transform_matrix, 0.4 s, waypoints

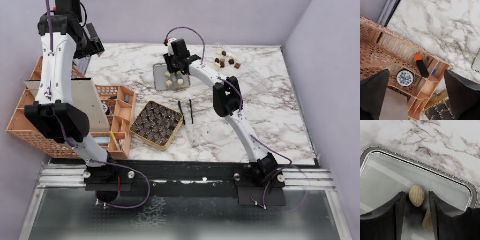R 581 71 27, 67 44 -60, 55 -84 0, 34. L 373 377 293, 55 33 -77, 52 -86 0, 86. Camera -189 15 839, 48 1 -88, 2 -100 0
right matrix: 0.499 0.550 0.670 0.581 0.330 -0.835 0.439 0.071 0.801 0.002 -0.599 0.027; gripper: 0.034
left matrix: 0.657 0.517 0.548 0.373 0.394 -0.856 0.334 0.377 0.642 -0.004 -0.767 0.293; gripper: 0.086

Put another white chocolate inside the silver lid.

right matrix: 0.423 0.555 0.716 0.600 0.292 -0.832 0.472 0.017 0.858 0.010 -0.514 0.108
left matrix: 0.656 0.513 0.553 0.373 0.395 -0.858 0.326 0.377 0.643 0.005 -0.766 0.292
